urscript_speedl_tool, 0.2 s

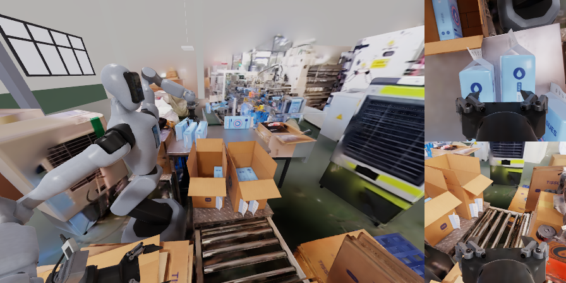R -140 502 171, 69 60 42, 53 -1 -85, 90. L -190 476 1218, 1 100 5, -99 1 11, 89. Camera 682, 0 47 88, 100 0 0

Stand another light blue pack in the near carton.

speedl(in_tool([0.000, 0.000, 0.000, 0.00, 0.00, 0.00]), a=5) # right
rq_move(0) # right
speedl(in_tool([-0.219, 0.135, 0.004, -0.06, 0.16, 0.07]), a=5) # left
rq_move(0) # left
